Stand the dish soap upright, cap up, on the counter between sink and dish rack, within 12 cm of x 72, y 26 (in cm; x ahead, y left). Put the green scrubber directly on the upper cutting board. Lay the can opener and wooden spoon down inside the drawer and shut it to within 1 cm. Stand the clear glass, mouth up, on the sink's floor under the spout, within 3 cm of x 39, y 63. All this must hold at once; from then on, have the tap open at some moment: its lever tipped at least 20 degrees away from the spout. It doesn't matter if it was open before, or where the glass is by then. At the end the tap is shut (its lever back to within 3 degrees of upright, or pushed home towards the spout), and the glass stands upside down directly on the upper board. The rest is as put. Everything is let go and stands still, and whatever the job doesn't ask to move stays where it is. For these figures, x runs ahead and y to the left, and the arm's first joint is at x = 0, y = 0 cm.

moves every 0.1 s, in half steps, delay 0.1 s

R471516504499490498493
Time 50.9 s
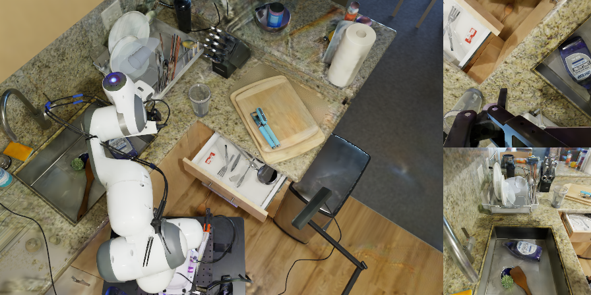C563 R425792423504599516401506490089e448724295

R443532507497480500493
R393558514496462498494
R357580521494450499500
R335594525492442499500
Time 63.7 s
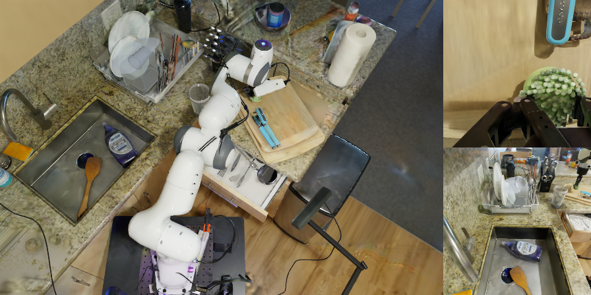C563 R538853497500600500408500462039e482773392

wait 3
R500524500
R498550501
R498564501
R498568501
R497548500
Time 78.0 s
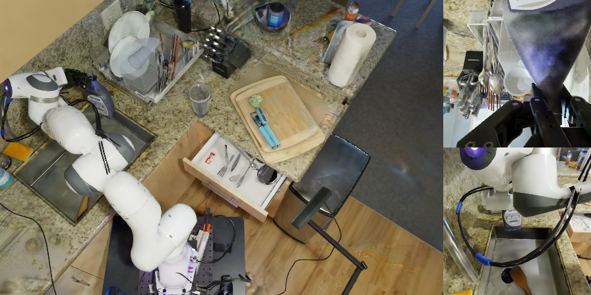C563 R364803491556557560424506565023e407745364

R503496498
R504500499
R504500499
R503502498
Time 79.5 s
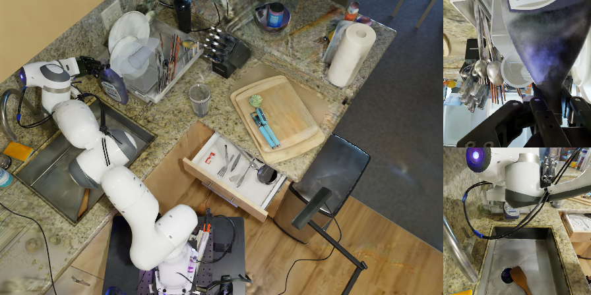C563 R375806509563551558431502572023e404756373

R481540524
R486524518
R489512518
R490508517
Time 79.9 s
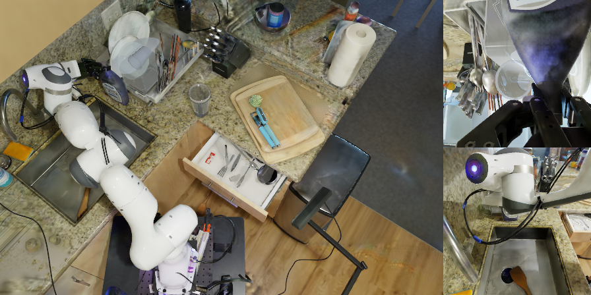C563 R374811510564550558432502573023e403761376

R490508517
R490508517
R490510517
R492510516503500500540
R495508514503500500540
R498506511503500500540
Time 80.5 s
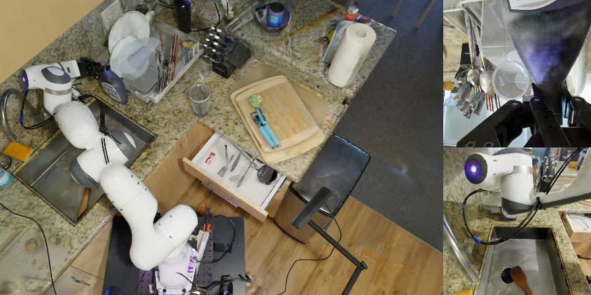C563 R373811512563550560431501572035e402762376

R499508506500500500534
R500512500498500501520
R500514497498500501506
R499512496
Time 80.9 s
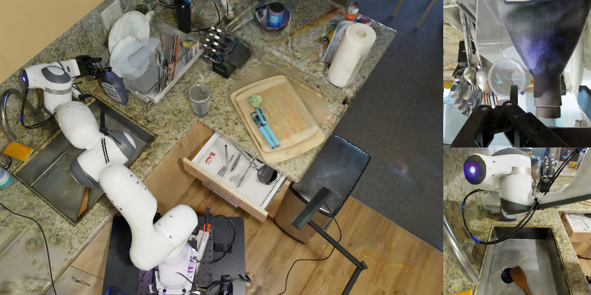C563 R373811513563549560431500572069e402763377

R499508496
R501506494
R501504494
R501504494
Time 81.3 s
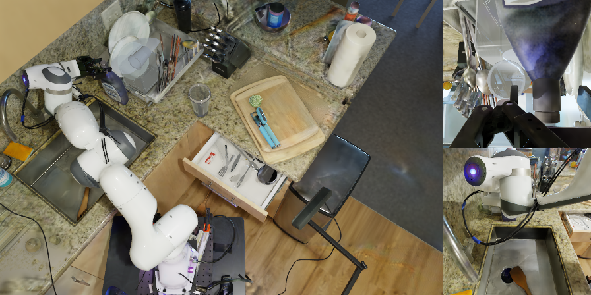C563 R373812513563549560431500572068e402764377

R501504494
R501502494
R477500472
R453496450
R418498409494498502500
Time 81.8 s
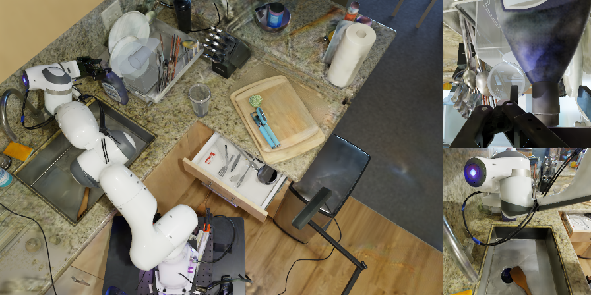C563 R372812513563549561431500572068e401763376

R395496371491498502500
R396508338482492506478
R409522319473488510478
R442544309459480515480
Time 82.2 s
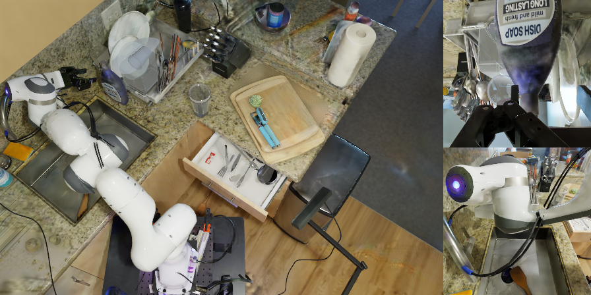C563 R352815495557554562426501568049e399758369

R473558307450474519500
R490568307445468523500
R499574305441464524500
R500576304441462524500
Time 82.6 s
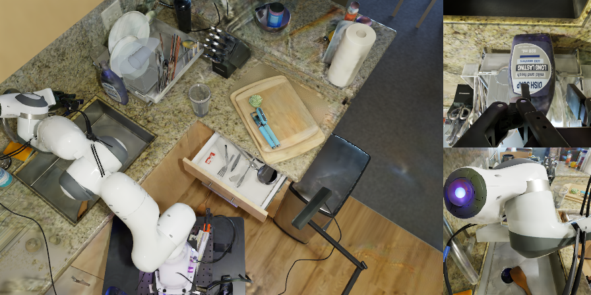C563 R344824472545570555419506558046e403747361

R500578307441460524500
R497584314442460523500
R495590320444462521500
R494602333448464521500
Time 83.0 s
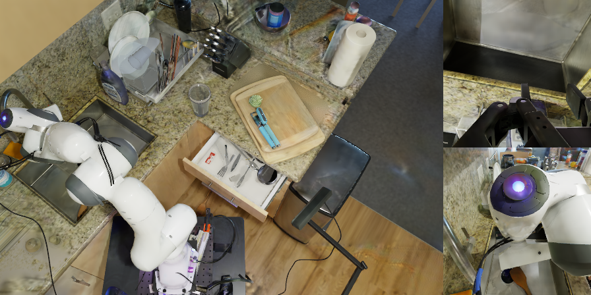C563 R340838445526589539408509539046e413735354

R493610344451466521500
R492624360455468520500
R492632374459472518500
R492644392465476516500
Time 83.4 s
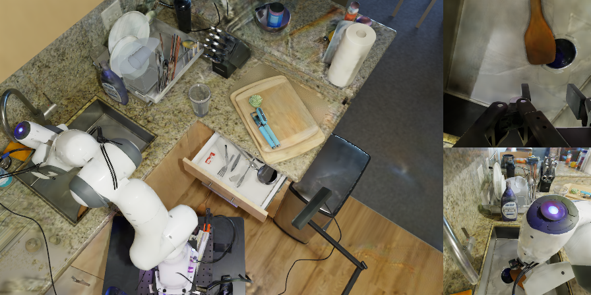C563 R338856421511598519402507521046e416733352

R489658407468478514500
R485662429474482512500
R483660446477486509500
R482626466483490507500
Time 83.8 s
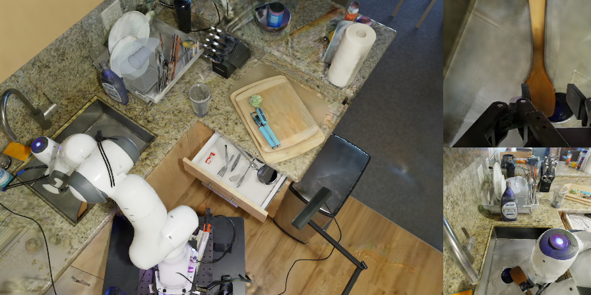C563 R337878407504600507401503510046e413737357

R485592479486492505500
R485548493491494504500
R486516505495496504500
R487498509
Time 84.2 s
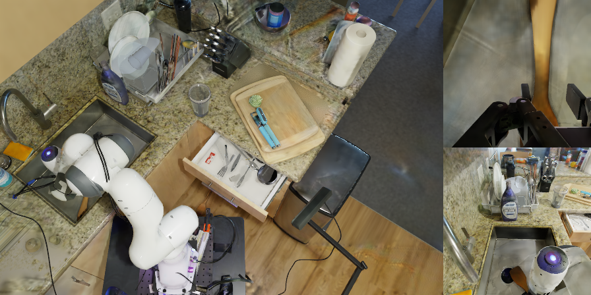C563 R337894402502600501400502508046e408744363

R489494508
R490496507
R492496506
R494498505
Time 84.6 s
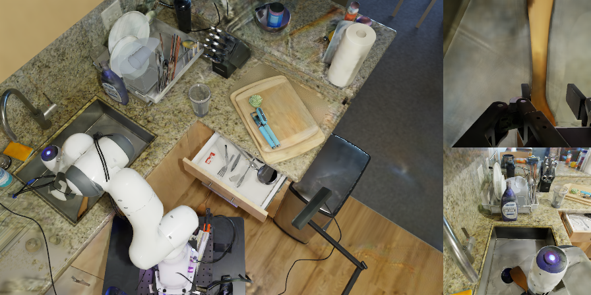C563 R336893403501600502400501507046e407745364

R497500502
hold
R500504497
R500504497
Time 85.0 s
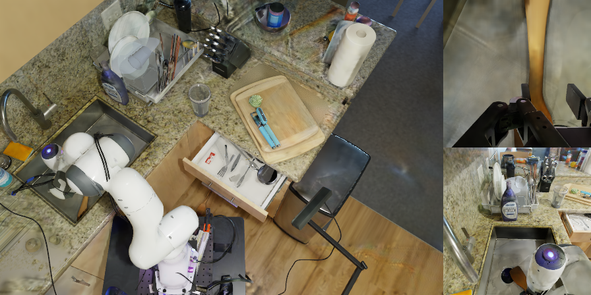C563 R335893403500600501400500506046e408745364

R500504497
hold
hold
hold
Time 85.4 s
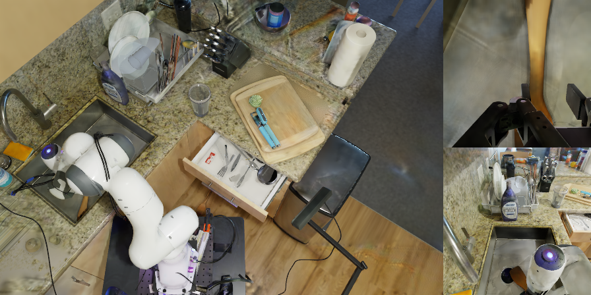C563 R335893403500600500400500506046e407745364

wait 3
R501528502
R504558502500496500500
R502584503
R500600507
R497588512
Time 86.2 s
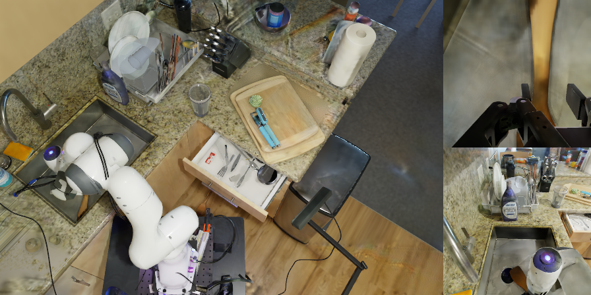C563 R336899402501600498400501506046e405749366

R494570512506494501500
R492546513507494500500
R492530513507494500500
R494516512510494500500
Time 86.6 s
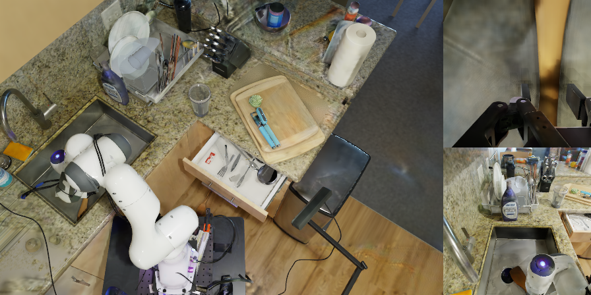C563 R336911402501600496400501506046e401756371

R495506511510494500500
R498502511510494500500
R500500510508494501500
R500500510508494501500
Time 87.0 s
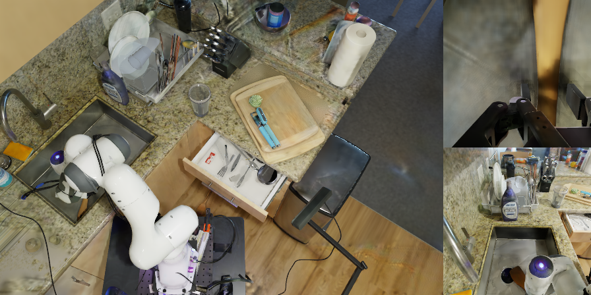C563 R336912402501600496400501506046e400757371

R500502510508494501500
R502502506507496500460
R503502500504500499460
R502502496502502499460
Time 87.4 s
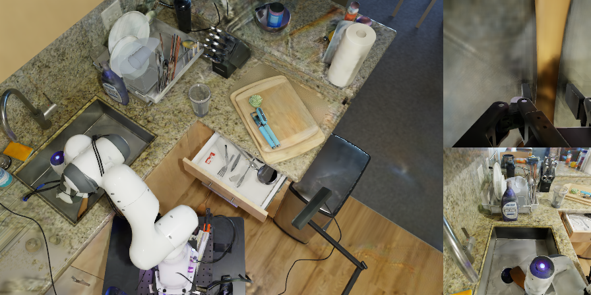C563 R336912404500600499400500503036e400757370

R502500496500502500474
R502500496500502500477
R502500496500502500477
R503500498500502500477
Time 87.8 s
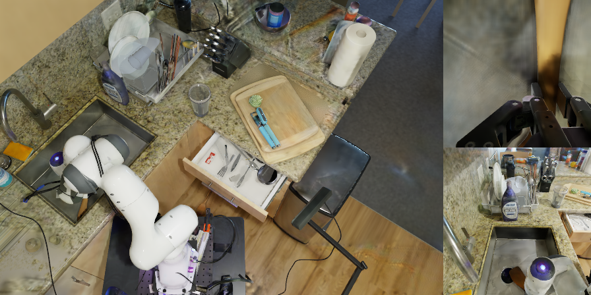C563 R336912404501600500400501503023e400758370

R503500498
R503500498
R503500498
R503500498
R507466502
R510432507500502500490
R519372516500504500490
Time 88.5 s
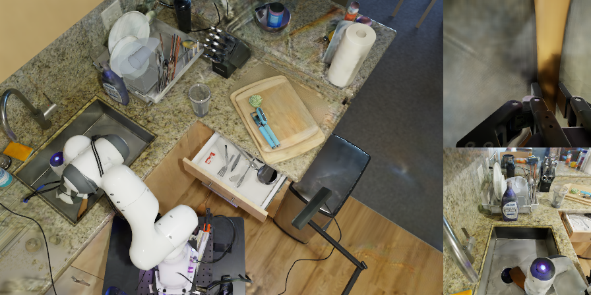C563 R335912404500600500400500504023e400756370

R527316523499508498490
R543278525496512498490
R557260520494514499490
R594278510494524499490
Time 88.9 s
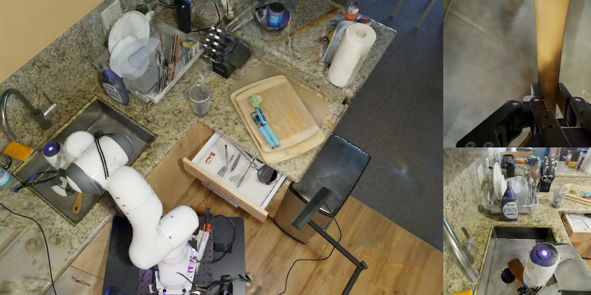C563 R337887411501600503400500510023e410744363

R627304501493534500490
R669358487493548500490
R696402480494558502490
R713442473494566502490
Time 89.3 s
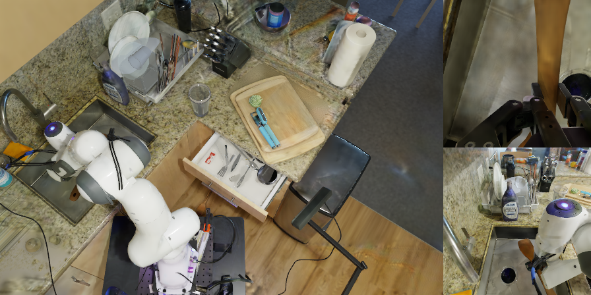C563 R352865414501600502404501527023e424730351

R719466471495572504490
R713476473498574504490
R707478475499576506490
R702476478499576506490
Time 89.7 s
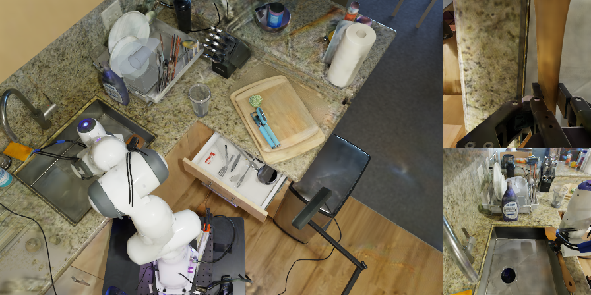C563 R385862413503600500420503559023e437723339

R700474482500576507490
R699474488500576507490
R696476490500576507490
R694478494500576507490
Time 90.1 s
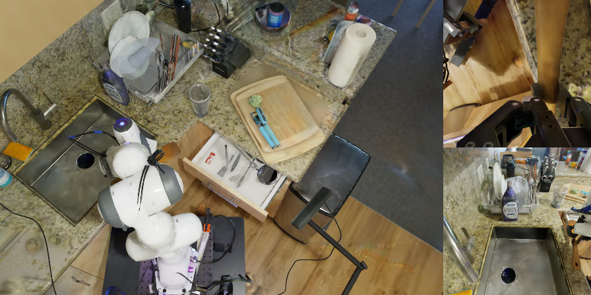C563 R417862412503600498448504585023e446720329

R694478497501576504490
R693480500501574504490
R696482503500572503490
R700482505498572501490
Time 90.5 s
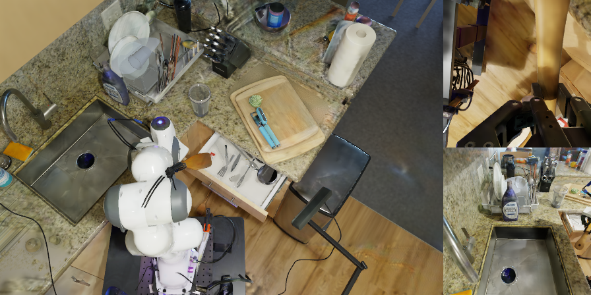C563 R447861413500600497485503599023e450720325

R702484508496570501490
R704486514493570500490
R705494519491570502490
R698528523487568502490
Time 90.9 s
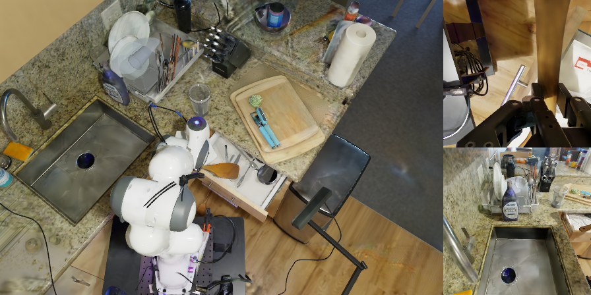C563 R477860412498600498522503597023e454720326

R689562525484566502490
R641606523482552506490
R598636525482540509490
R553628528485524511490
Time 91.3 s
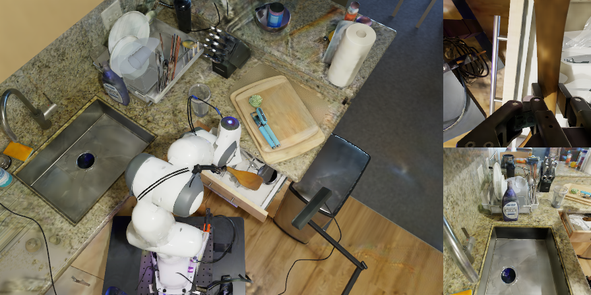C563 R504867412497600493552508585023e459723341

R527606527490514510490
R512562526496506508490
R505524526500502507490
R501498524506500508490
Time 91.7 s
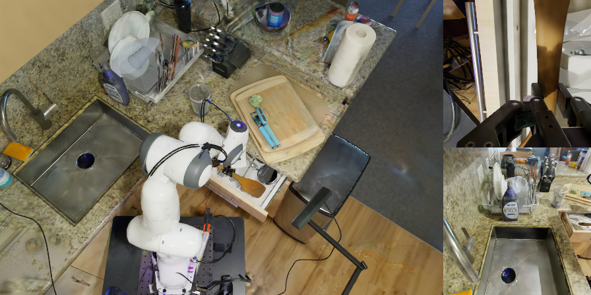C563 R509883413495599485559515579023e464730360

R497488522506500508490
R494488519506500508490
R492488516506500508490
R494490512506498508490
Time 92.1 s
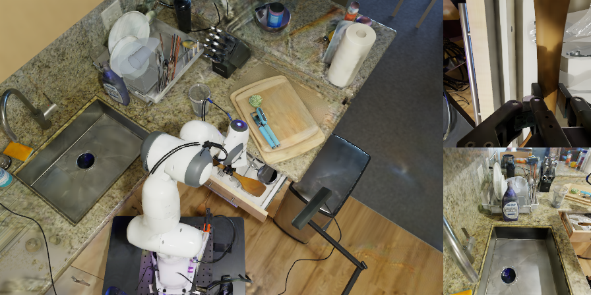C563 R509884415495599486559514579023e465731361

R495490506503498508490
R496492501
R496494498
R496494498
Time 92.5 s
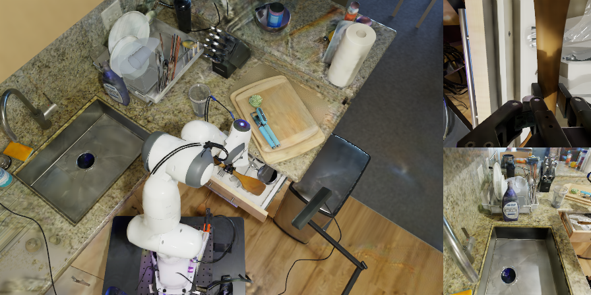C563 R509883416492599488558515580023e465731361

R494496499
R496498498
hold
hold
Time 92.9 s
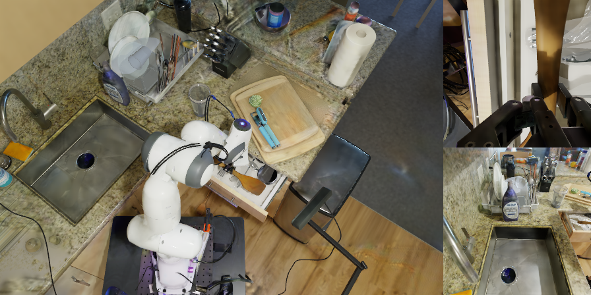C563 R509882416491599488558515580023e465731361

R498502497
R498502497
hold
hold
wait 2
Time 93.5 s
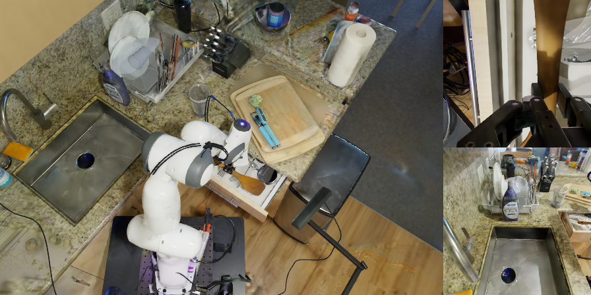C563 R508883416491599488558515580023e465731361

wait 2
R506528501
R510556497
R515582497
R522604496
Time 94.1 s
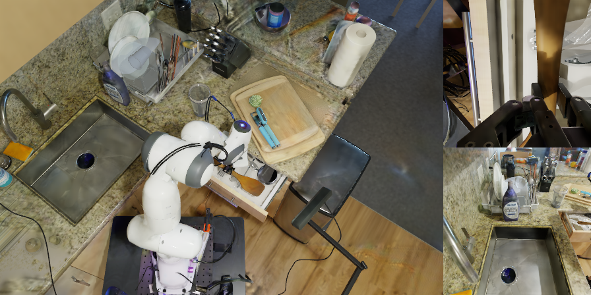C563 R508884416490599489558515580023e466732362

R523602498
R523592501
R520564507
R518542514
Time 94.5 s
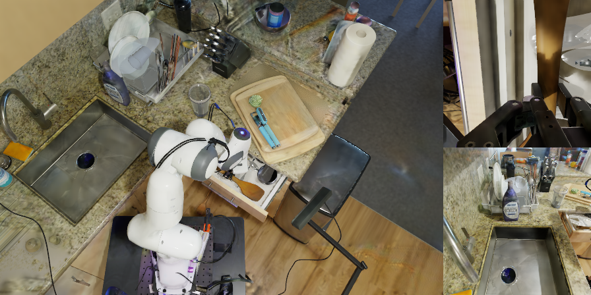C563 R509895413491599489559515580023e468736368

R516526515499500498514
R515520514500500497511
R513520511500500497511
R512520509
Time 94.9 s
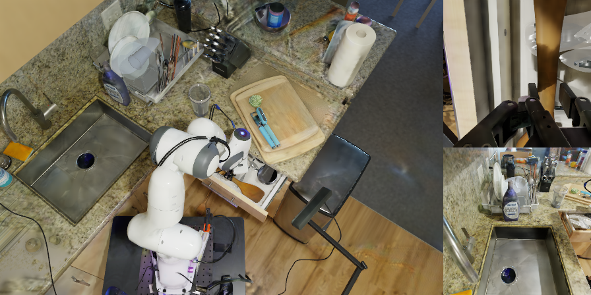C563 R510896414491599489559514580035e469738370

R510520507
R509520506
R507516502
R504508502
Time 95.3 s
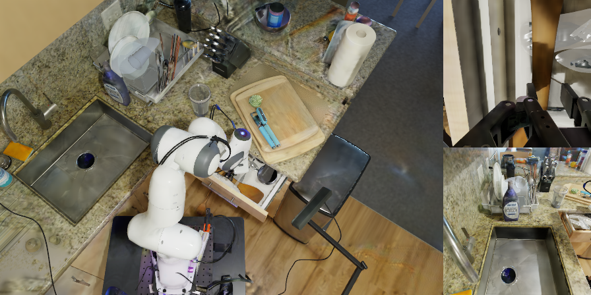C563 R511898415492599488559514580034e470739371

hold
R498494501
R497492500
R498462501
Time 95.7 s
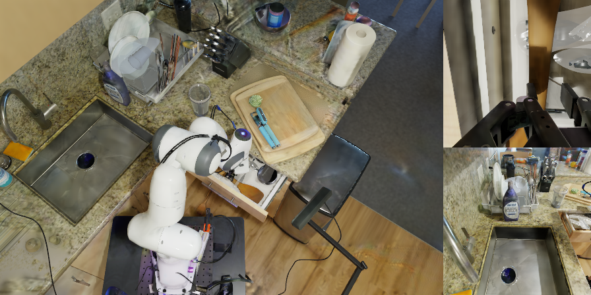C563 R511900415492599488559514580034e470740372

R501434504
R504380509
R507334510
R509302513
R511290515497502500500
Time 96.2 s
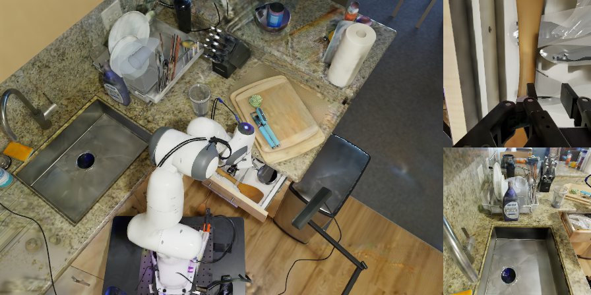C563 R514888419491599490558513580034e468735366

R525302527498510497500
R540322540498518494500
R567360565497528490540
R587392585498536487540
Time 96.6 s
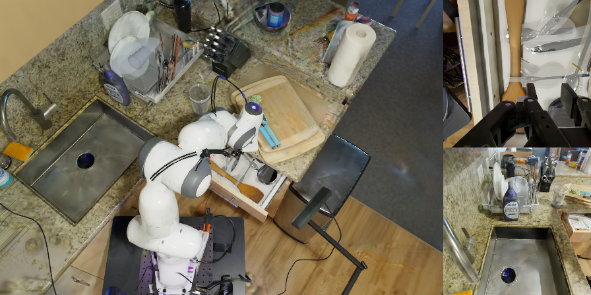C563 R519855428490599495564510576036e464727353

R607432602497544485540
R620462616497548485530
R618488617496548488517
R611502614497546490500
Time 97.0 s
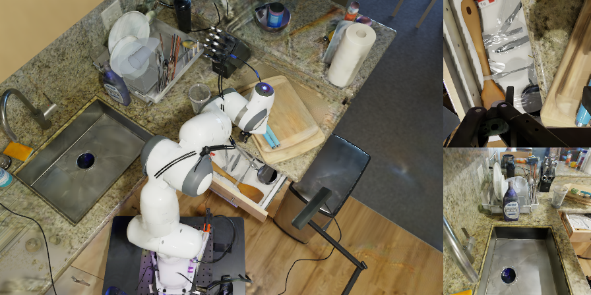C563 R531844442495600500577504563078e466729356

R588508589497536492500
R568506566495528494500
R542502536495520496500
R522496516494514499500
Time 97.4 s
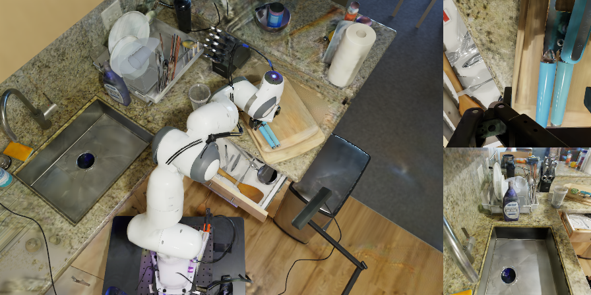C563 R544845456500600502587500550080e470737368

R510492503496510501500
R505492496496506501500
R505492494496506501500
R504494492496506501500
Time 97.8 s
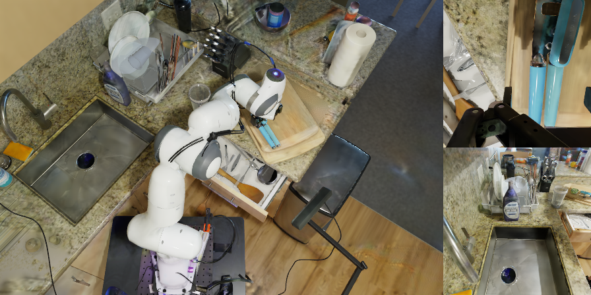C563 R545845458500600501588499548080e471739370

R504496495496506501500
hold
hold
R501504502
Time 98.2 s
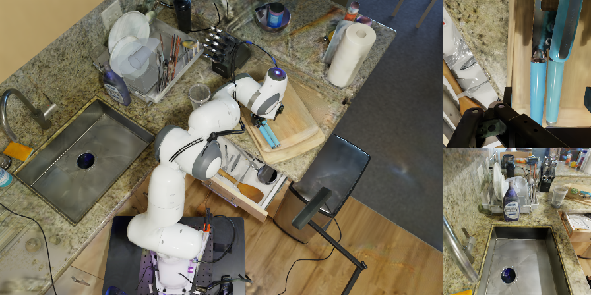C563 R546844457499600500589501546080e472739371

R500504500
hold
hold
hold
